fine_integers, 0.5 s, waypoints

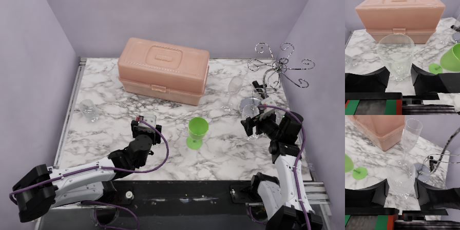R 279 -292 160, 86 37 -34, 44 -88 16, 69. L 248 126 156, 96 -18 -19, -19 -98 -2, 59. Camera -164 56 955, 50 -2 -87, -2 -100 2
27913,-29167,15951,-23652,-7019,-17151,6870,24846,12626,15641,23344,-2445,19293,5880

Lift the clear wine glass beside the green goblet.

30549,-30654,16256,-20681,-3788,-19842,2790,24874,12610,15615,23198,-2374,19432,1804
